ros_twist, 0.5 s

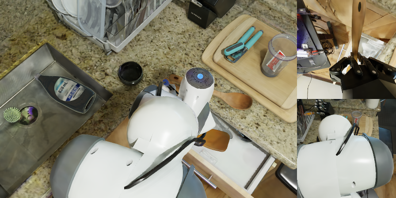R 402 -145 198, 0 1 -100, 97 -25 0, 24. Camera 1 -60 1199, 45 4 -89, 9 -100 0

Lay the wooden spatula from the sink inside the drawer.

twist: {linear: {x: -0.007, y: -0.131, z: -0.018}, angular: {x: 0.00, y: 0.00, z: -0.48}}
gripper: {position: 0.000}
